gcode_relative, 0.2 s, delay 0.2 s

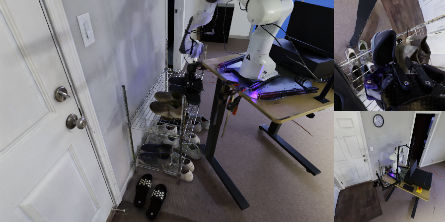R 189 -381 -209, 34 50 -80, 78 32 53, 29. Camera 827 752 570, -29 -73 -62, -93 37 0

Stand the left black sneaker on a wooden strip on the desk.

G91 G1 X-0.3 Y0.3 Z-0.1 A0.1 B-0.1 C-0.1 S28.8
